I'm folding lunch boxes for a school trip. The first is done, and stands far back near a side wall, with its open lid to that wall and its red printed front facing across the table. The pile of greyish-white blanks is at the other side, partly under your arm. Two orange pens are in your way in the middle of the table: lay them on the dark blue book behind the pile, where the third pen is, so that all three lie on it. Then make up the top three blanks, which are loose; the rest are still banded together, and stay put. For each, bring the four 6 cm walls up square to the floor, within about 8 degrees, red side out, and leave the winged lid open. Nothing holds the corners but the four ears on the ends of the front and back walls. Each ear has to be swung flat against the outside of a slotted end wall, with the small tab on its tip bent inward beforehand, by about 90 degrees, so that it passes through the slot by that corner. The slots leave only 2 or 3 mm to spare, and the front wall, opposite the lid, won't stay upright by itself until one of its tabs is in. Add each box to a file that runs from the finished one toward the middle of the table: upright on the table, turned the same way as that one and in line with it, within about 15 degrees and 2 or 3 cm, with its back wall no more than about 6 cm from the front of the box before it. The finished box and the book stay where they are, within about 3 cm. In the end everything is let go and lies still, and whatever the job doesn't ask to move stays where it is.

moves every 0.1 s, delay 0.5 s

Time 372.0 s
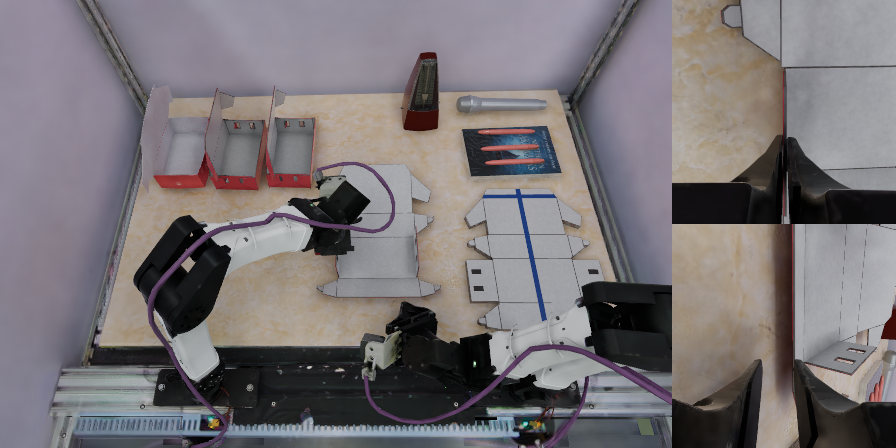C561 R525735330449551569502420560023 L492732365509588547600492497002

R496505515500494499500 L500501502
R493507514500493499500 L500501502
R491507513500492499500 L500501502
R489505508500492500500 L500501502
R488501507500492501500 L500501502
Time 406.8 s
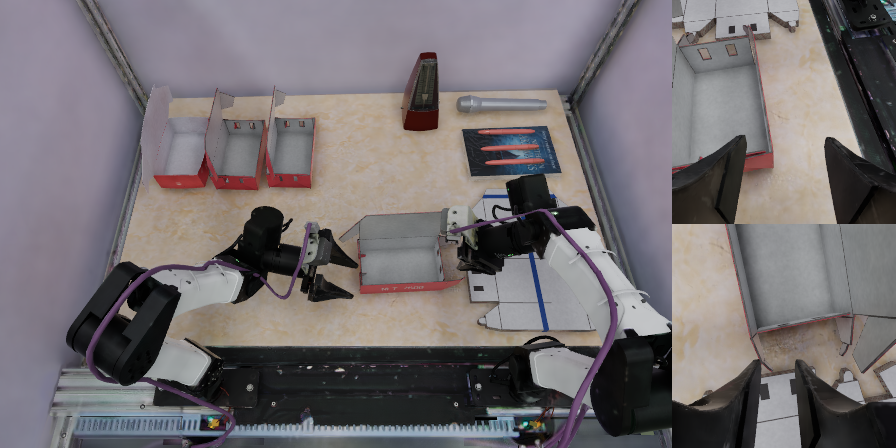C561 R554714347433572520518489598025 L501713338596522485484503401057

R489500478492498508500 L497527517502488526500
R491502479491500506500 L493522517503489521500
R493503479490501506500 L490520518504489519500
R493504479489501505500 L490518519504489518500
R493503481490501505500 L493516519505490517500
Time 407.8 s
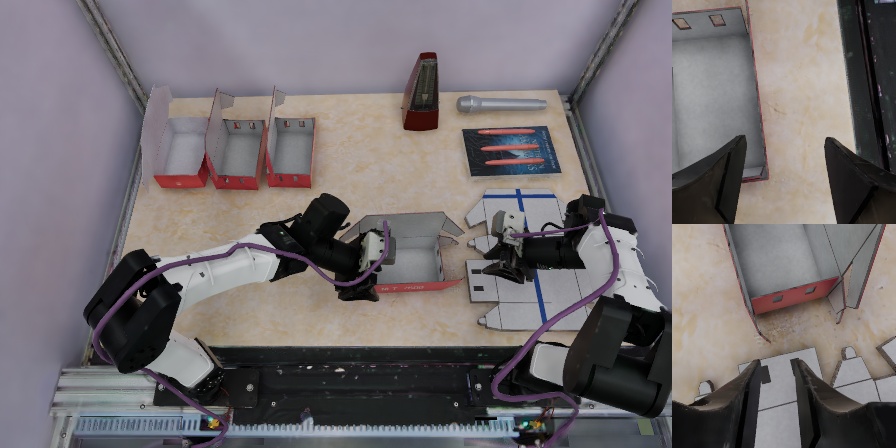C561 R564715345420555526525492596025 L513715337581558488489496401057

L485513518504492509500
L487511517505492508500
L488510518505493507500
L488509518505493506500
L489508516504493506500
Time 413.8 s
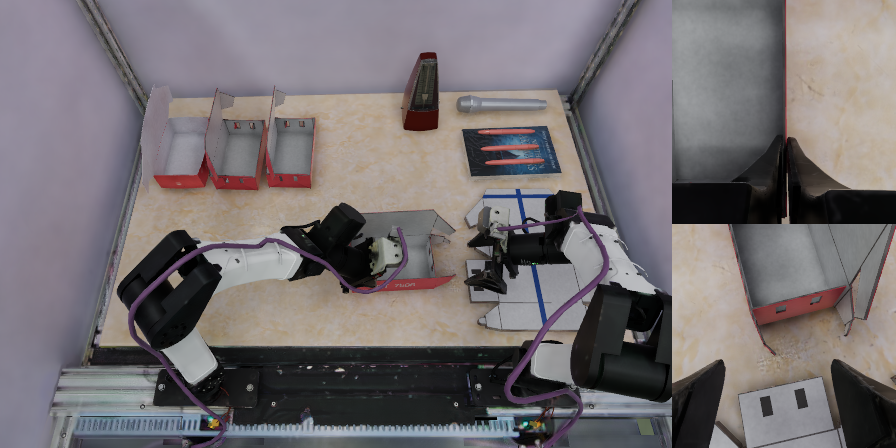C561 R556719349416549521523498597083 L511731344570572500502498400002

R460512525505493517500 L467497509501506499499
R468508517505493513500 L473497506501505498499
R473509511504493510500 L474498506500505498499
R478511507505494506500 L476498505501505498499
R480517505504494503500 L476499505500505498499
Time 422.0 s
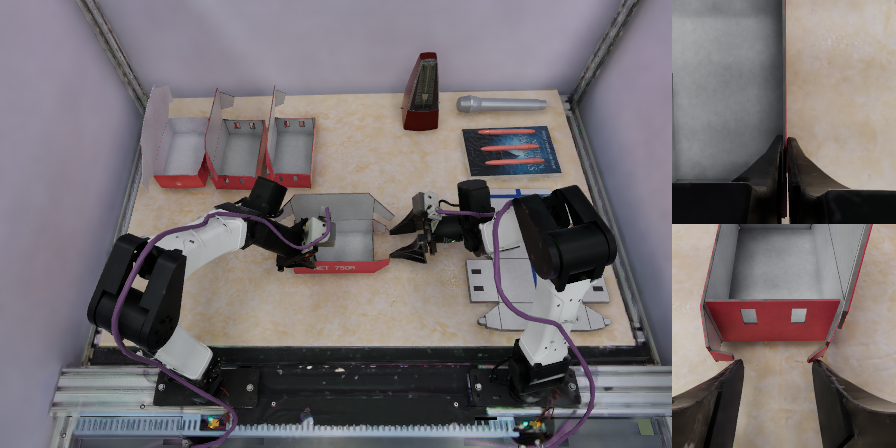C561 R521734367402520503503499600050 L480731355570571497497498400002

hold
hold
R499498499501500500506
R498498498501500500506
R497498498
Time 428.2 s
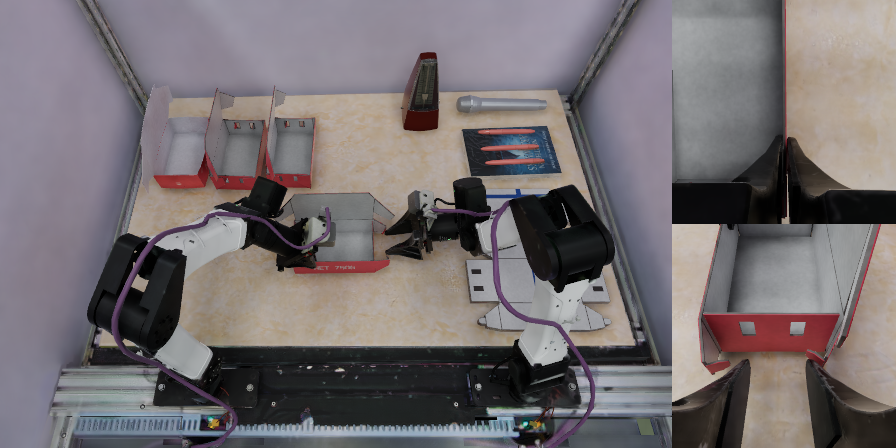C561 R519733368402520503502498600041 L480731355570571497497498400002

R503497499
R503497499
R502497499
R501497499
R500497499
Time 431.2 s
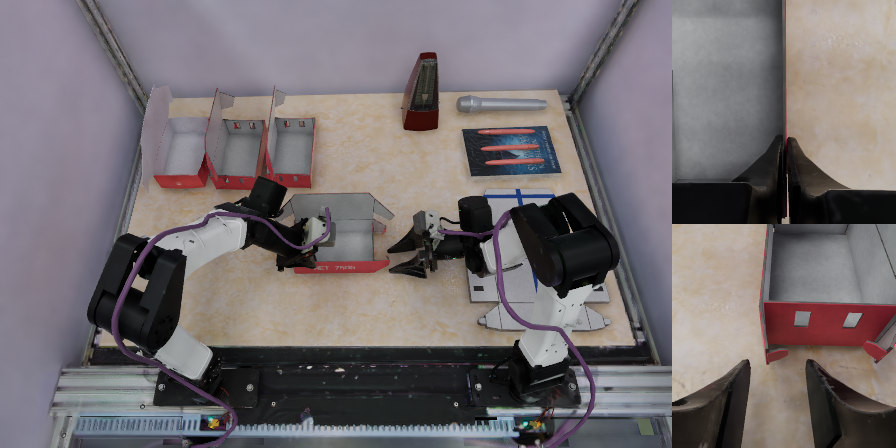C561 R520734358402518500499497600041 L480731355570571497497498400002

R499511509497503497500
R499510507497503497500
R499510505498503497500
R499510504498503497500
R500510504498503497500
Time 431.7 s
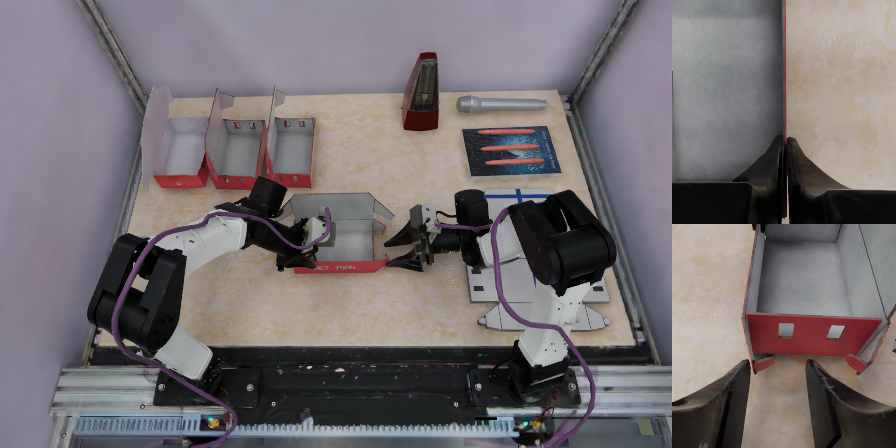C561 R518733361402517499499496600041 L480731355570571497497498400002

R500511504498503497500
R500510504498503497500
R500508503499502498500
R500504502
hold
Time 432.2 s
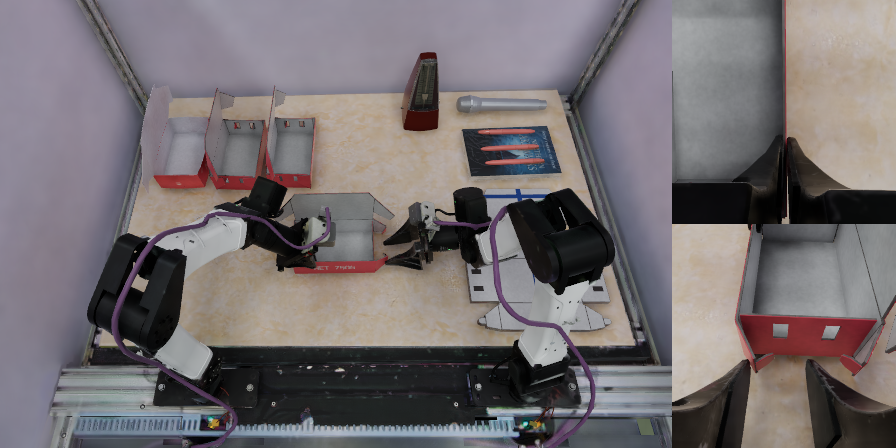C561 R518733362402518499499497600041 L480731355570571497497498400002

hold
hold
hold
hold
R502499500500501500500
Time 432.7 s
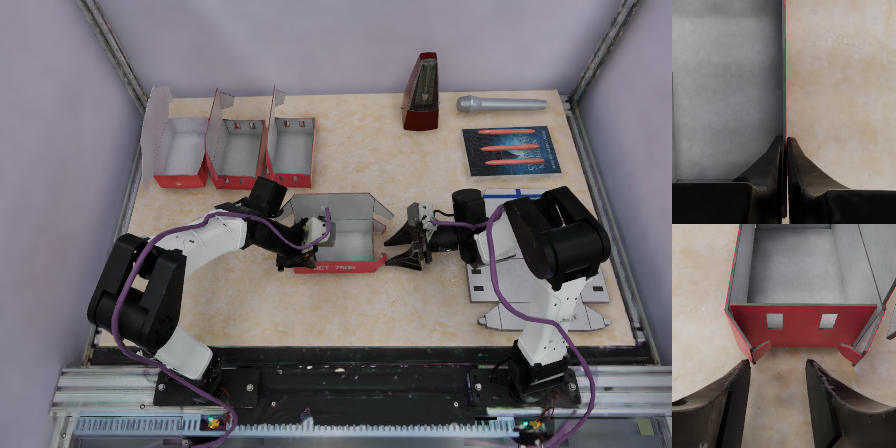C561 R518736363402520501501499600041 L480731355570571497498498400002

R505499499500502500500
R509499501500503500500
R513499502500505500500
R511499500500504500500
R510498502500504500500
R507498503
R505497504
R505497506
R504497508
R504499505
R504501501
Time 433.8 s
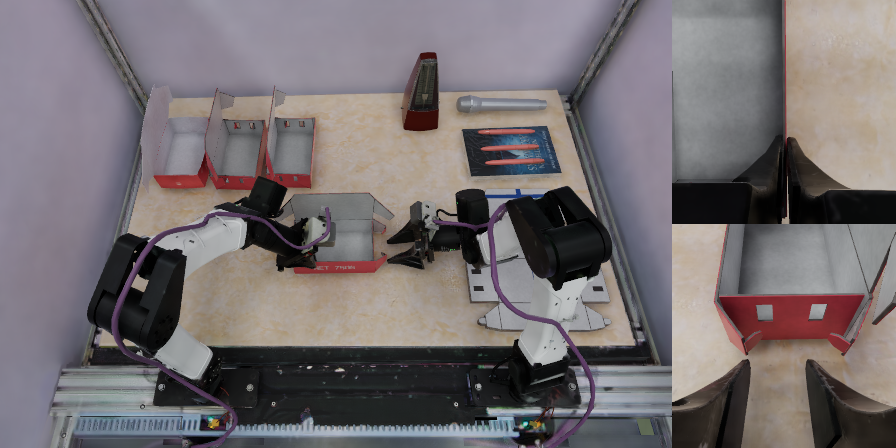C561 R520736364402521505504498600041 L480731355570571497498498400002

R505503497496501500500
R505504496496501500500
R505503497497501500500
R505503497497501500500
R504503496497500500500
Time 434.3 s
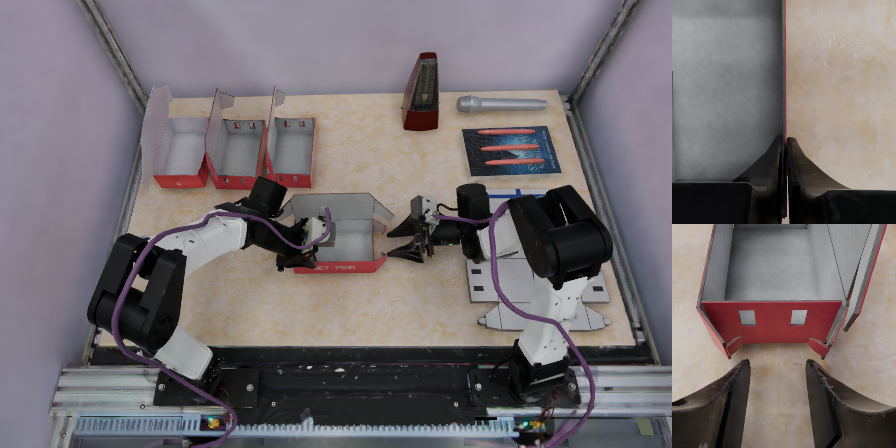C561 R520735367402520506505496600041 L480731355570571497498498400002

R503503495
R501503494
R500502494
R500501495
R500501496
R500500497
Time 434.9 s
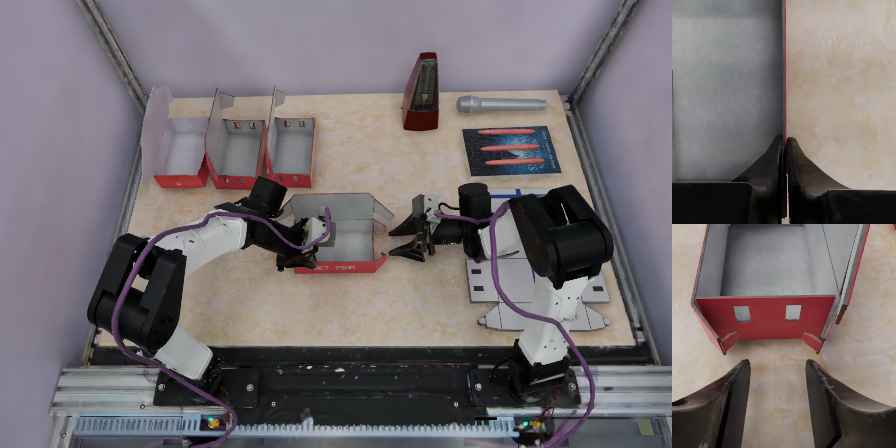C561 R521735368402520507507496600041 L480731355570571497497498400002

R499499498
R499499498
hold
hold
hold
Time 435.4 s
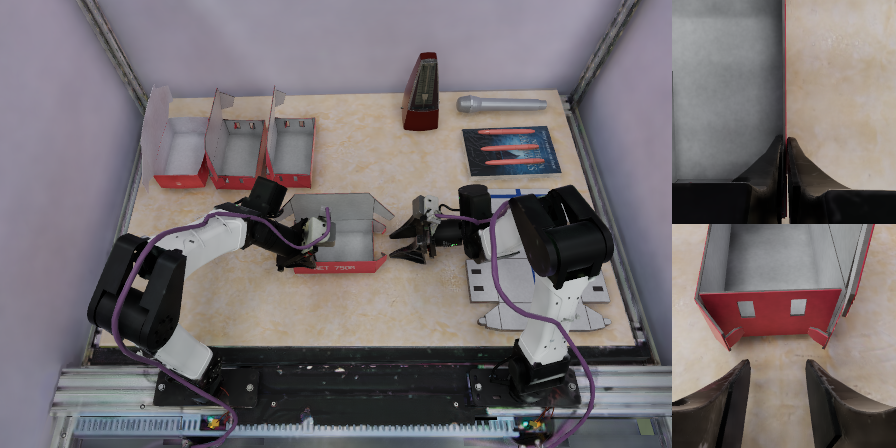C561 R521736367402521507507499600041 L480731355570571497497498400002

hold
hold
R500499501501500500540
R500499501501500500540
R500499501501500500538
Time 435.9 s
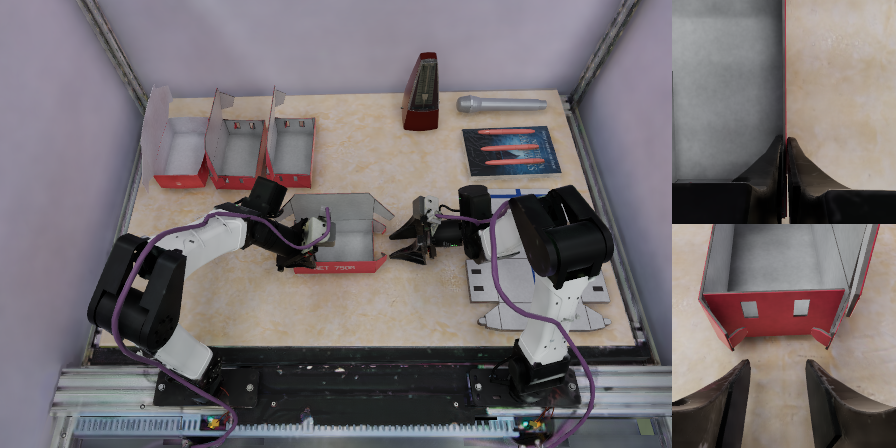C561 R521736367402521506506499600041 L480731355570571497497498400002

R500499501501500500510
R500499501501500500507
hold
hold
hold
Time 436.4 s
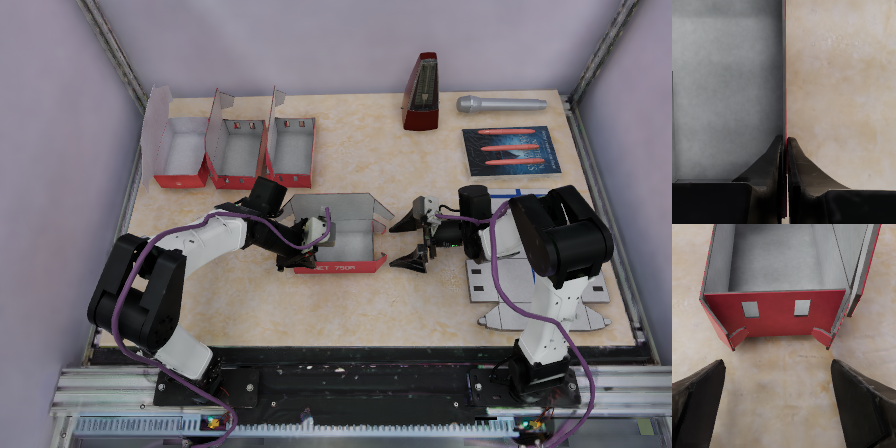C561 R521736366402520506506499600081 L480731355570571497497498400002

R497499501
R494498502500499500500
R493500502
R492502503500498500500
R490502503
R488500505501497500500
R488497505501497501500
R488495505502497501500
R491497503
R493497502
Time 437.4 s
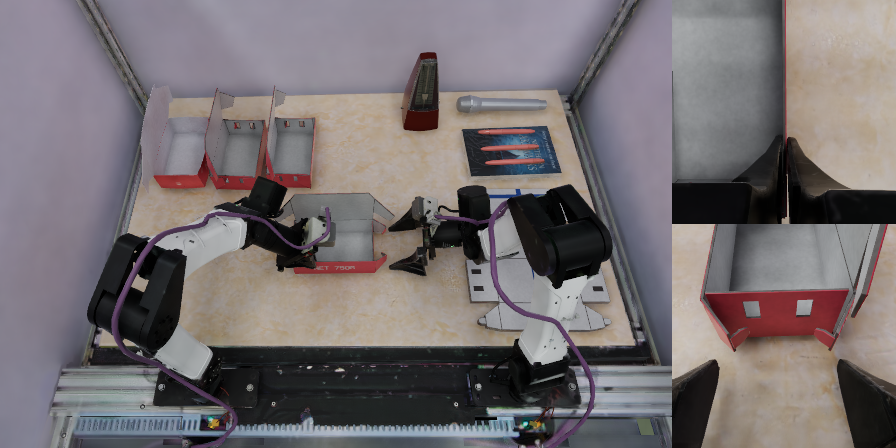C561 R521736366402521505505500600088 L480731355570571497497498400002

R495497503
R495497504
R495497504
R495497504
R496497504
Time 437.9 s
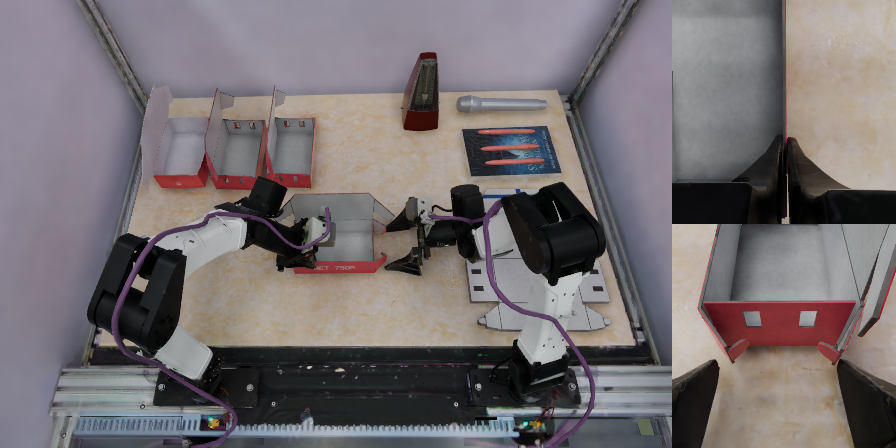C561 R518737366402520502502499600088 L480731355570571497497498400002

R498497503
R499499502
hold
hold
hold
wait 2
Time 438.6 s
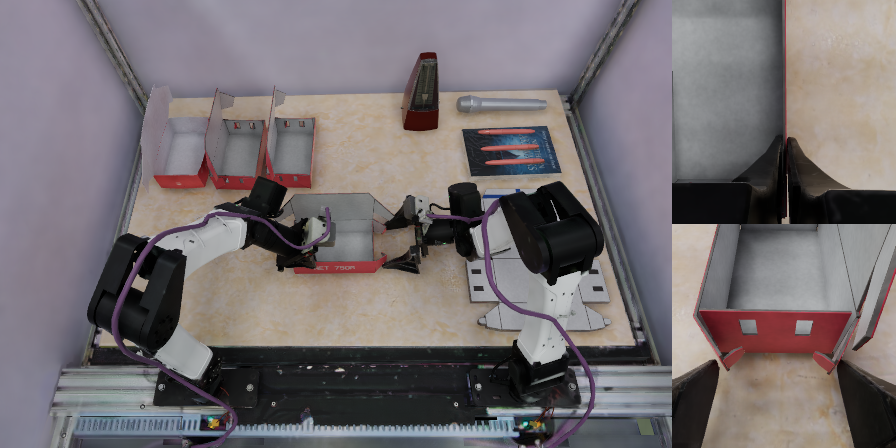C561 R517736367402520502501498600088 L480731355570571497497498400002

R499500500500500500470
R497500500500500500470
R495500500500500499478
R494500499
R491500499500498499500
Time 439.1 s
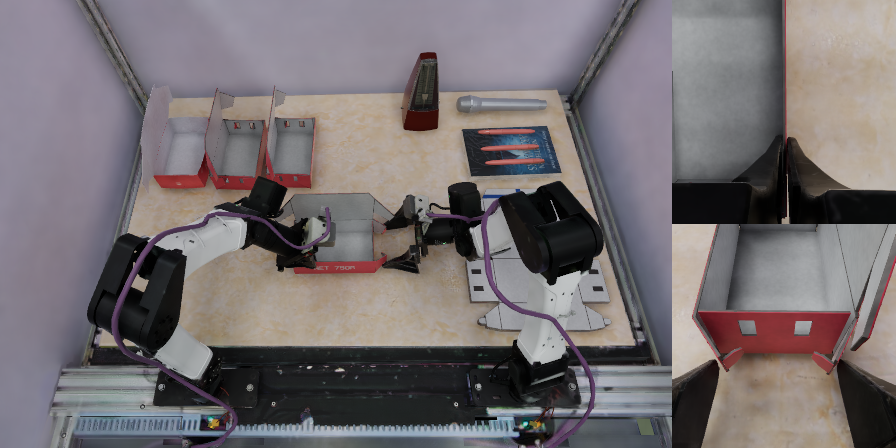C561 R517736367402520502501498600088 L480731355570571497497498400002

R490500500
R490501500
R491501500500498499500
R491501500
R493501500
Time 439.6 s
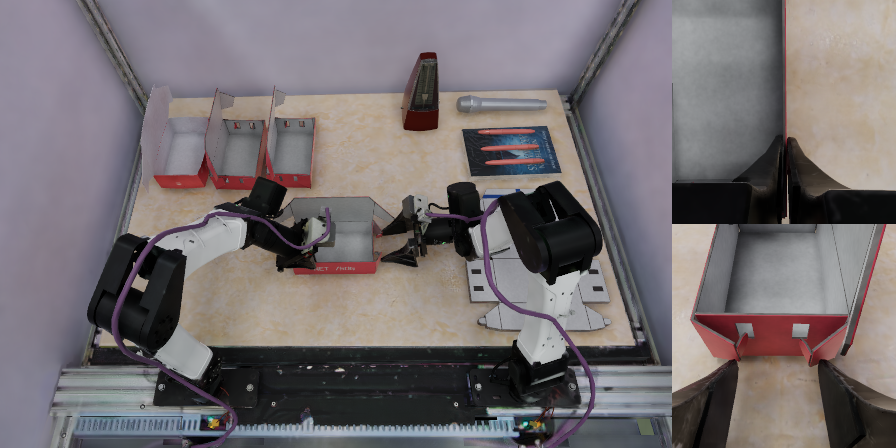C561 R516736367402520501501499600059 L480731355570571496497497400002

R495501500
R496501499
R496501500
R496501499
R496501499
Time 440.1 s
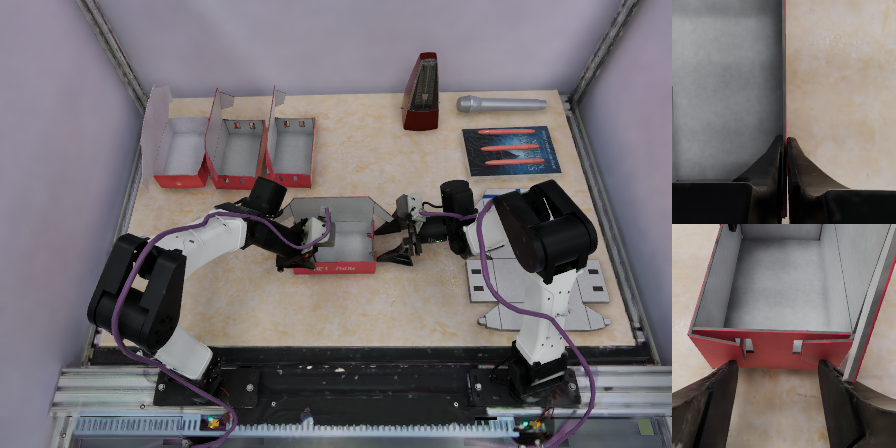C561 R513736367402519499498498600059 L480731355570571496498497400002

R497501499
R497501499
R498501498
R498501498
R499501498
R499501498
R499501497
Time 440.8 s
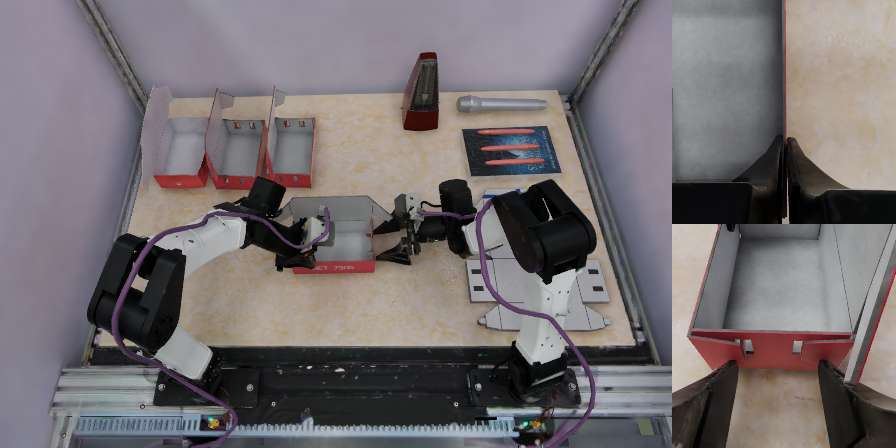C561 R513736368402520499499498600059 L480731355570571497498497400002

R499501497
R499501497
R499501497
R500501497
R514496497
R528492497
R541487497
R548473501501503499500
R550463503503508497500 L498501497
R539465498502508497500 L498501496
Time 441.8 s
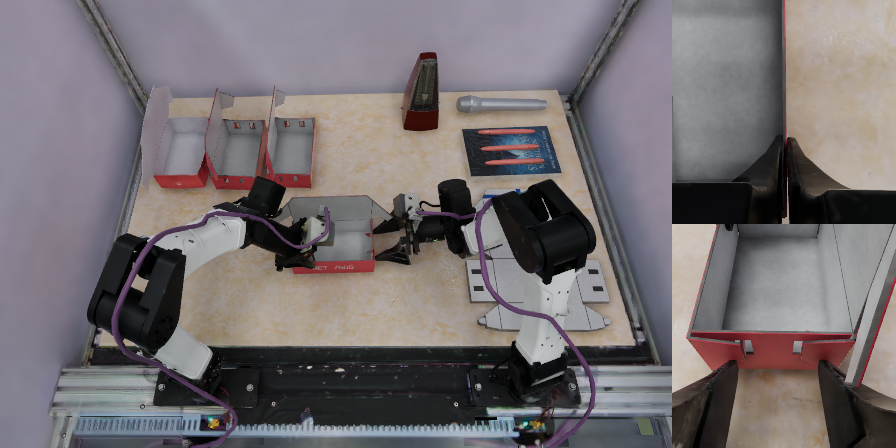C561 R512736368402521500499498600059 L479731355570571497498497400002

R536462494501512493500 L499488499
R536464491498516489500 L499474502498498501499
R540465490496521486500 L505469508498493501499
R543466492495524485500 L510468514500488500499
R537482494493521487500 L509476511500488500499
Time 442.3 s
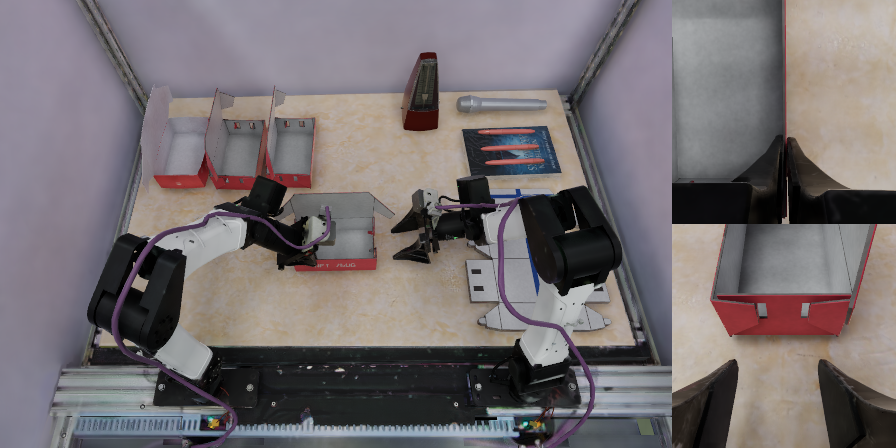C561 R523731367403525501502500600059 L480731356571571498498500400002

R539491493489523488500 L511483517501481501499
R542493494488526488500 L514485527503475501499
R547488495489529489500 L519484535504470501499
R549481495491531489500 L522482539505467501499
R550484496491531491500 L521482542505465500499
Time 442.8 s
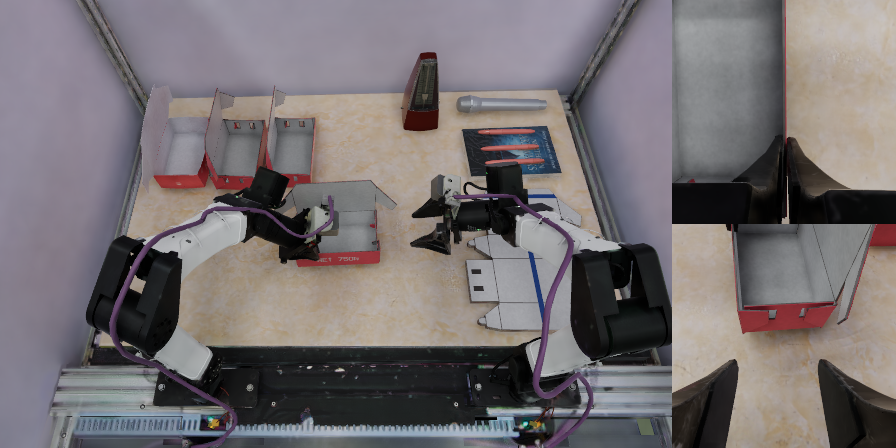C561 R532712365407533517515493599059 L483725357571570498501496400002

R551488497490532492500 L522482546506463500499
R551490498490533493500 L522483548506462500499
R551490498491533494500 L521486548505462500499
R551489498492533494500 L520485547505462500499
R552488498493533494500 L519484547505461499499
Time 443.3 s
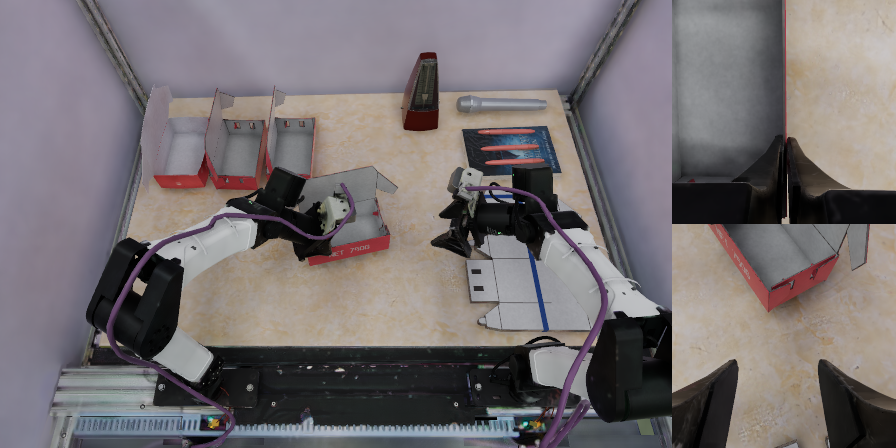C561 R543705361418545535538498592059 L489723360568572512524494403002

R551488497493533494500 L519483547506461499499
R551489496493533495500 L519483546506461499499
R552489495494533495500 L518483545506461499499
R552488495494533495500 L516483543506461500499
R552488494494533494500 L512485541505461501499
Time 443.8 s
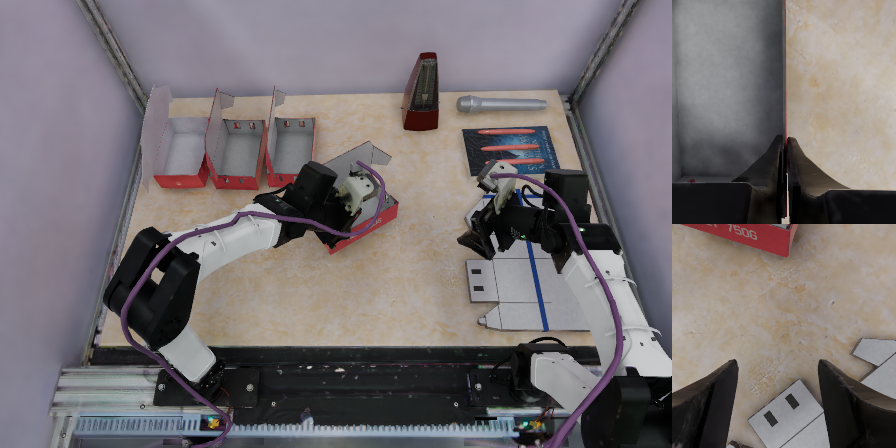C561 R557700358436555554566503575059 L499721369558574534555495417002

R552487494494533494500 L509487539504461501499
R552487493494533494500 L505489538504462502499
R553487492495534494500 L502491538504463502499
R553486491495534494500 L498492540504466503499
R553487491495534494500 L494493541504468503499
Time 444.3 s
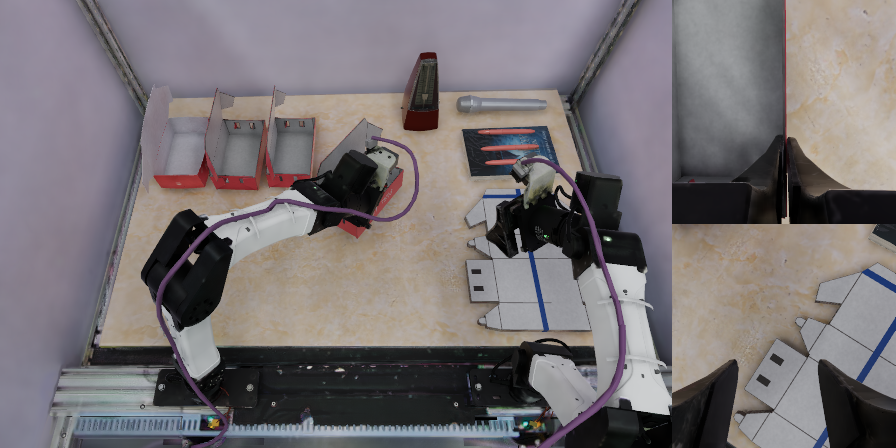C561 R571695356459563567587504549059 L511718380543573553581496441002

R542490493497526495500 L488495544504471504499
R531495495498518496500 L482496547504474504499
R521498497499512497500 L475498549504480505499
R517498498500509497500 L466500554504484505499
R516497500501508497500 L463500550504487506499
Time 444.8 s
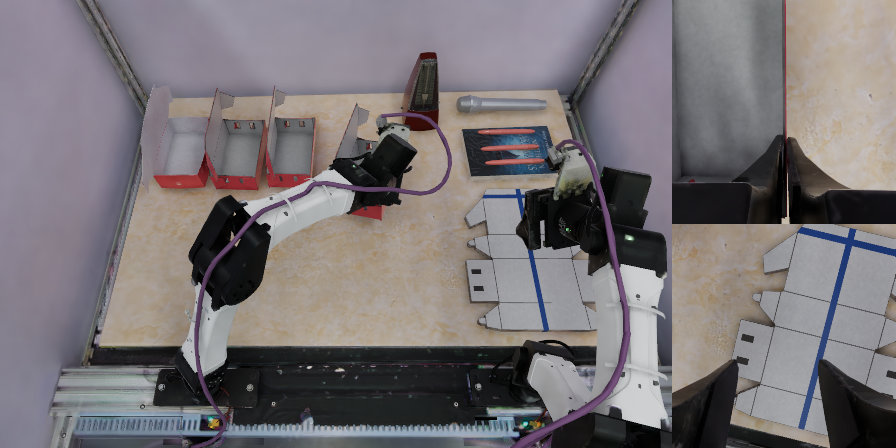C561 R583691354483569570598502522059 L519716391525573564595495468002

R516495500502508497500 L464500547504490505499
R514496501502506498500 L470500540504493505499
R509496502502504498500 L475501534504495505499
R504497503 L479500530504496505499
R501497503 L480503524504497505499
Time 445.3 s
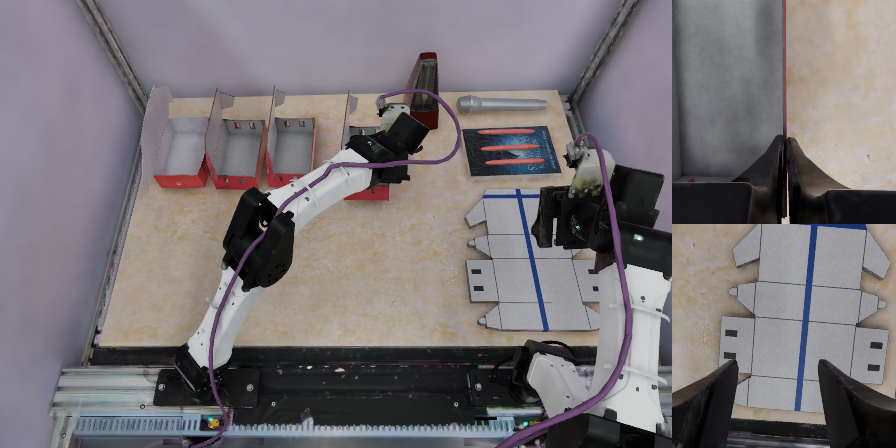C561 R590689352496572570600500506059 L522717404513573567599494487002

R500497503 L481504519504497504499
R500498503 L481504516504496504499
R500499502 L482505515504496504499
L482504515505496504499
L482504516505496503499
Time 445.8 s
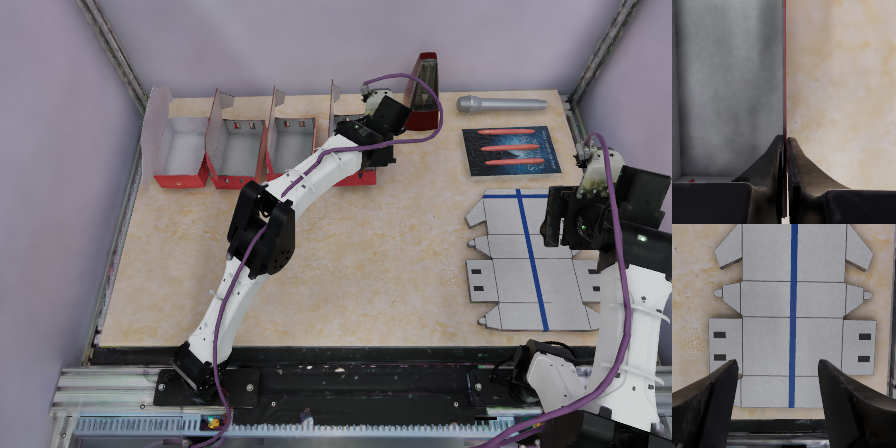C561 R594689352502572570600498499059 L514720417508573568600495494002

L482505516505496503499
L483500516505495503499
L484495516506495502499
L486493515506495502499
L486494514506496503499
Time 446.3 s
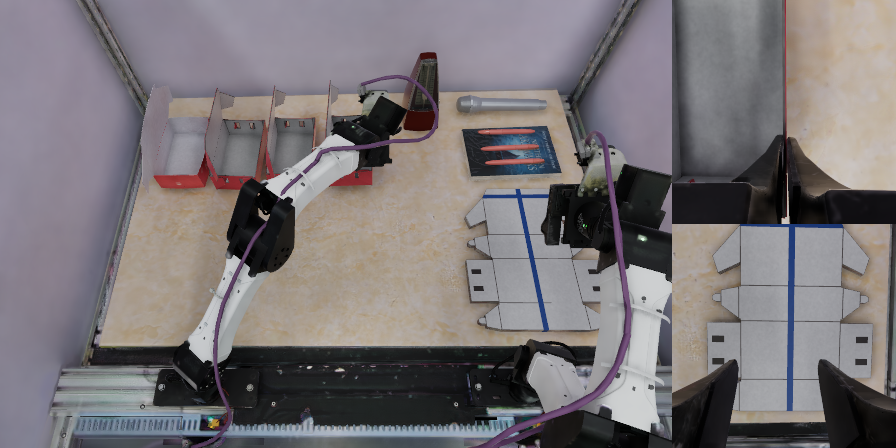C561 R594688352503571571600497499059 L513723419508574567600496493002

L486493513506496503499
L486493513505496503499
L486493511505495503499
L489492510505496502499
L493493506504497502499
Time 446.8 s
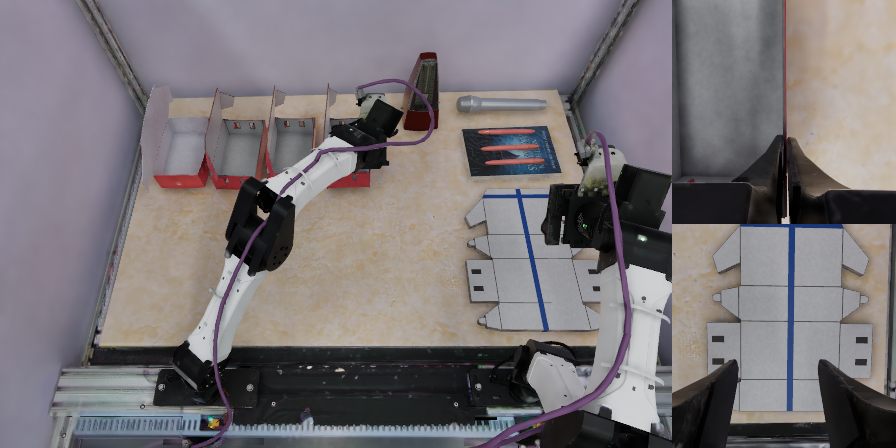C561 R594688352503571571600497499059 L512725420508574567600496493002

L497494502
L499495500
L501495499
L502496498
L502496498
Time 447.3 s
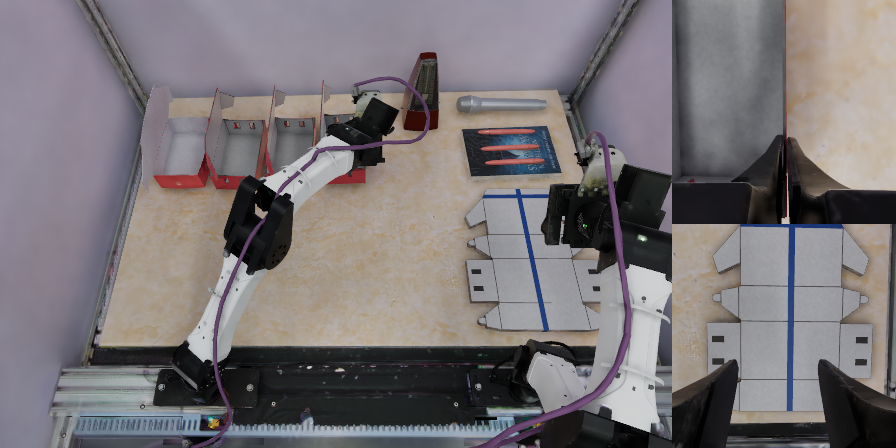C561 R594688352503571571600497499059 L509725422505572569600498495002

L502496498
L502496498
L502496498
L502496498
L502497499
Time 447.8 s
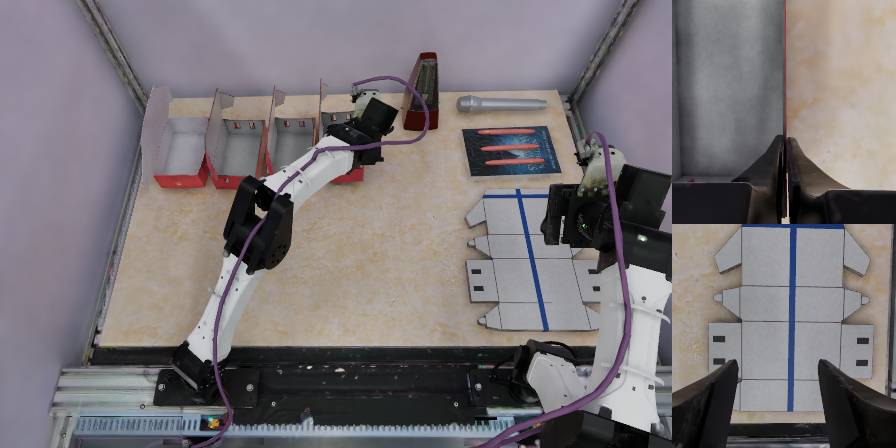C561 R594688352502571571600498499059 L508725423503571570600500496002

L501497499
L501496499
L501497499
L501497499
L500498500
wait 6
L500505500
L500510500
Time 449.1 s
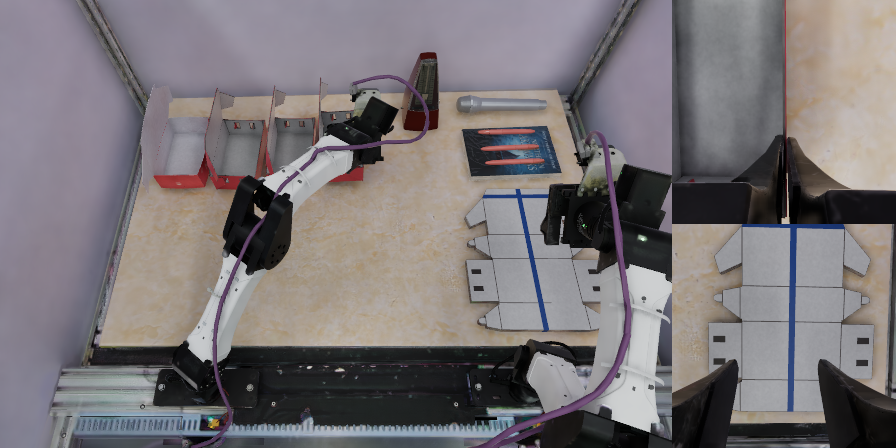C561 R594688352502571571600498499059 L507724423503571570600500496002

L500514500
L500515501
L502512502
L503510503
L503511503
L502514502
L502515502
L502512502
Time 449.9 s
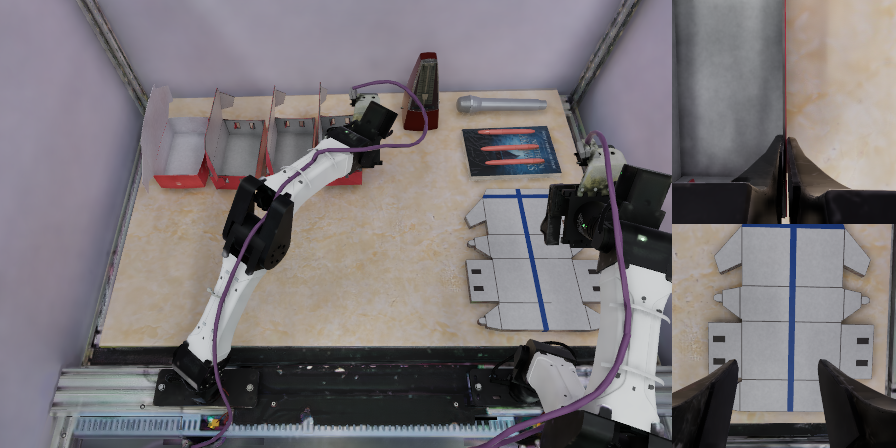C561 R594688352502571571600498499059 L507727422502572570600501496002

L502509502
L502509501
L501510501
L501510501
L501510501
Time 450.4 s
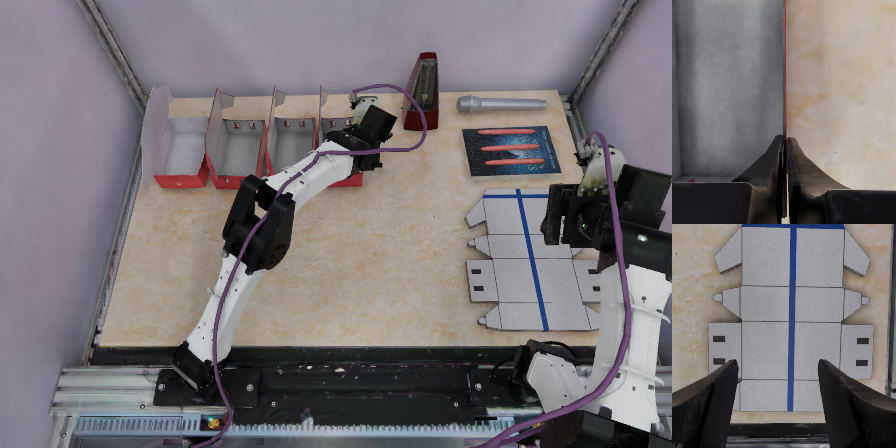C561 R594688352502571571600498499059 L507729422503571570600500496002

L501509500
L501508500
L500507500
L500506500
L500506500
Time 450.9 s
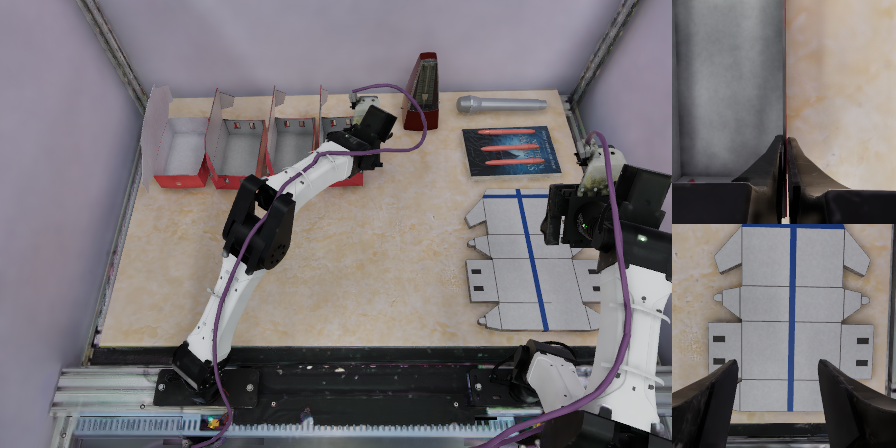C561 R594688352502571571600498499059 L507729423503571571600499496002

L500505499
L500505499
L500505499
L500505499
L499505499
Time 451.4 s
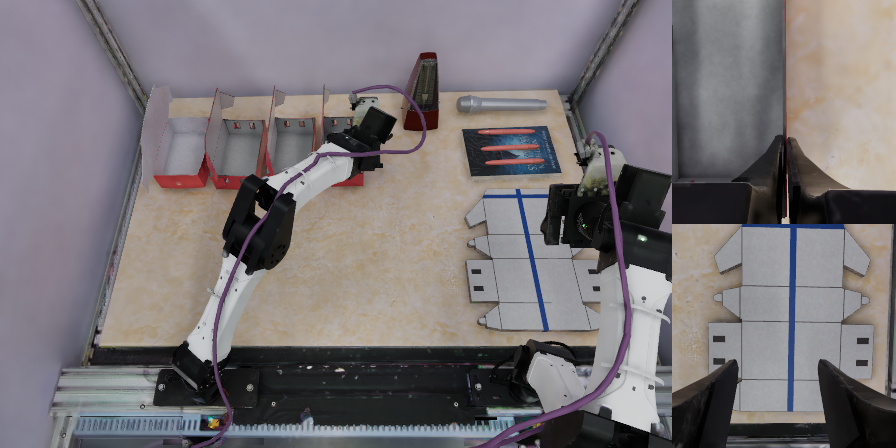C561 R594688352502571571600498499059 L508730423503570571600499496002

L499505500
L499505499
L499504500
L499504500
L499504500
L499504500
L499504500
L499503500
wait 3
L499498500499499500526
L499495500499499500526
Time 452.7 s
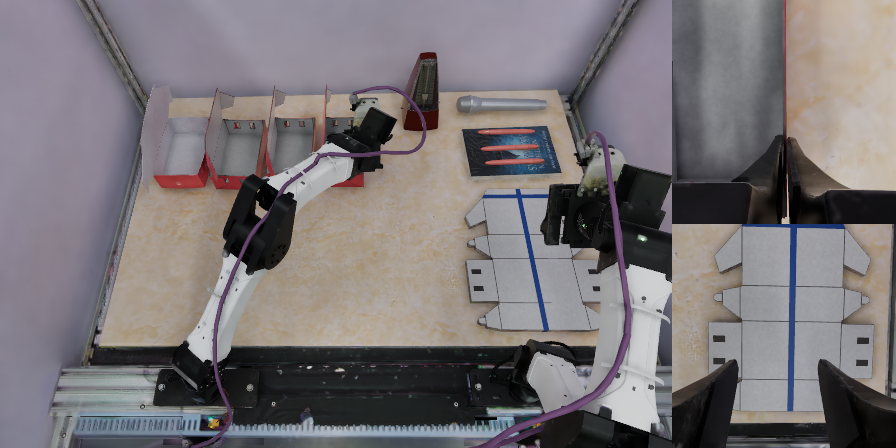C561 R594688352502571571600498499059 L508731423504571571600499496002

L499481500500499500522
L500462500
L505444493
L510435483
L514442469
L517445459
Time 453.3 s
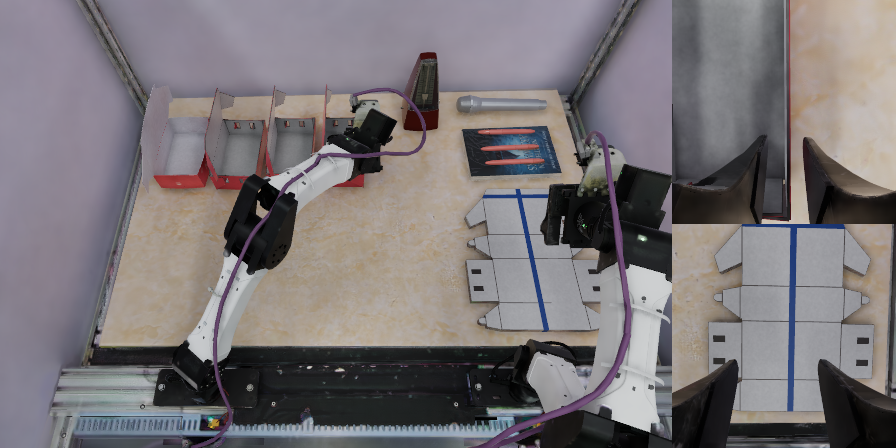C561 R594688352502571571600498499059 L507733423503572570600500496026

L521443454503499498500
L514445465505498497500
L508451465505496497500
L503459463504495498500
L503464457503495499500
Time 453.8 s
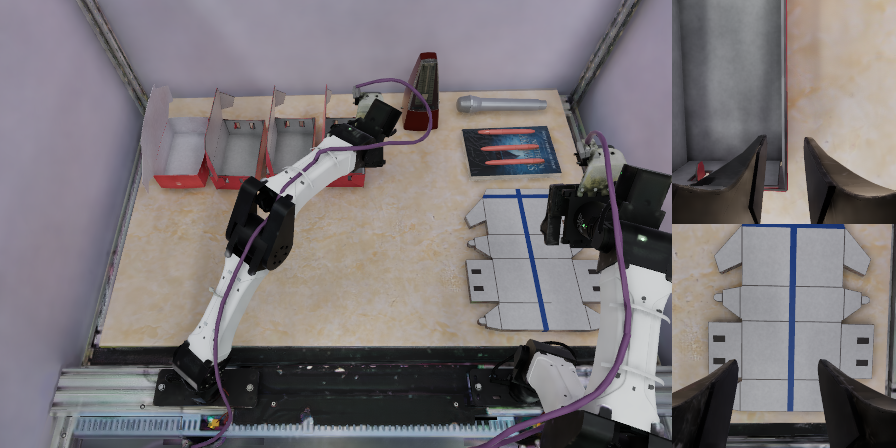C561 R594688352502571571600498499059 L508726421502573568600501496027

L502465465504496499500
L503463461505497498500
L499463459505496497500
L495463455505495497500
L496462466506495497500
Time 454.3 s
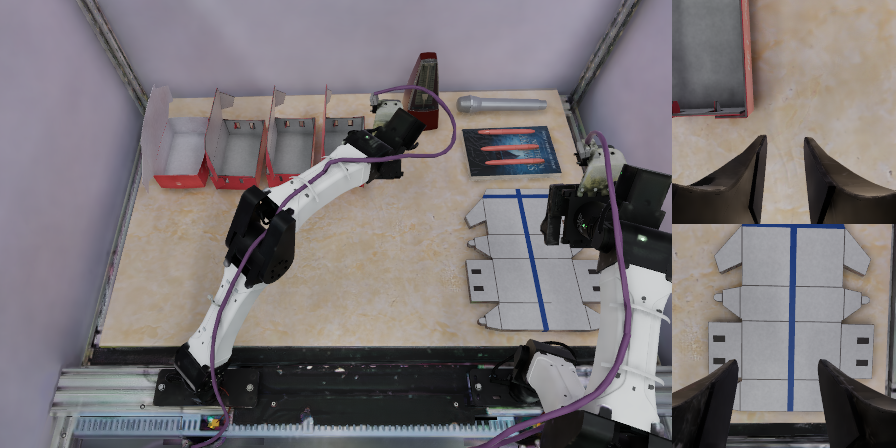C561 R594688352502571571600498499059 L517717406504574567600501493027

L495463465506496497500
L492467462506496497500
L487472457505495498500
L490470463505496497500
L493468468506496496500
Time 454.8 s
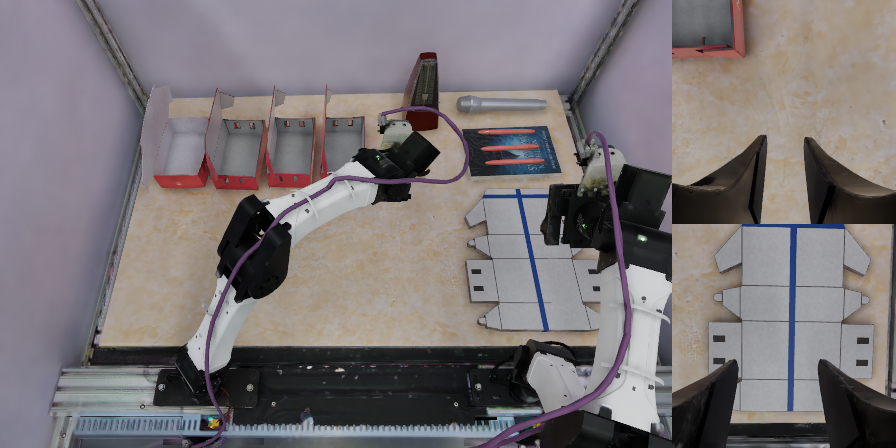C561 R594688352502571571600498499059 L519715391503575566600502493027

L491471474506496497500
L488475476505495498500
L489476478505496499500
L490475481505496498500
L489475484505496499500
